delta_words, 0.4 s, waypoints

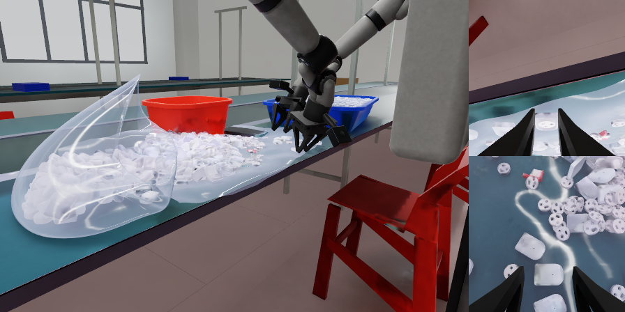R 137 174 924, -48 78 -41, -64 1 77, 44. L 174 198 780, -19 93 32, -87 0 -50, 21. Camera 213, 0 27 96, 100 0 0

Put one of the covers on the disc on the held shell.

R left 1 down 4 tipaway 0 open 1 L right 0 tipaway 0 close 7
